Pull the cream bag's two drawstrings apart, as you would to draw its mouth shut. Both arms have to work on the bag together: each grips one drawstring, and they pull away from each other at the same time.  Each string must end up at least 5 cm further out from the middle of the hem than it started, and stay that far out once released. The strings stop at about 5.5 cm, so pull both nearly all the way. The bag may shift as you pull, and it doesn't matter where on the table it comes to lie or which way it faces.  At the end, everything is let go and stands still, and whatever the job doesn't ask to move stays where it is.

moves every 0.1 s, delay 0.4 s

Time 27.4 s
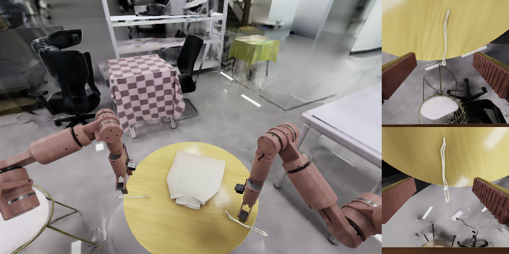C537 R549661331501600501554499584080e590608294 L435661360500600500505500400080e388587319 E500537

hold
hold
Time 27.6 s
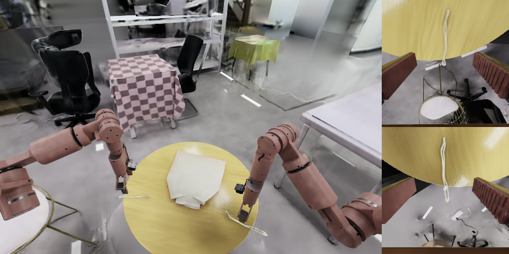C537 R549661331501600501554499584080e590608294 L435661360500600500505500400080e388587319 E500537

hold
hold
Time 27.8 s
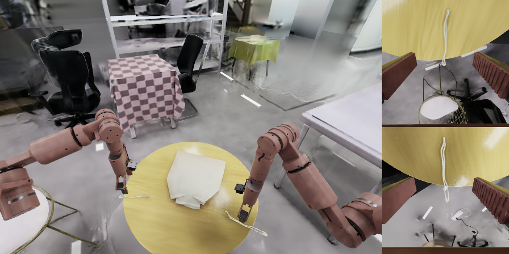C537 R549661331501600501554499584080e590608294 L435661360500600500505500400080e388587319 E500537

hold
hold
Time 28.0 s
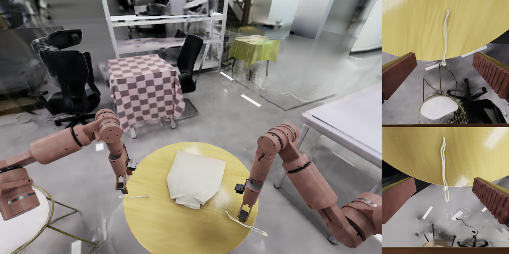C537 R549661331501600501554499584080e590608294 L435661360500600500505500400080e388587319 E500537

done
